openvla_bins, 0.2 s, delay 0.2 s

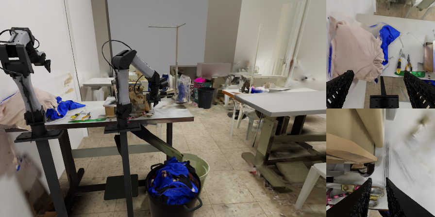R -83 -20 1242, -18 69 70, 98 6 19, 29. L -772 -237 1066, -10 64 76, 98 -8 19, 94. Camera 466, 0 -94 -34

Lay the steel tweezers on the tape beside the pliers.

128 128 128 128 128 127 80 128 128 128 128 128 128 255
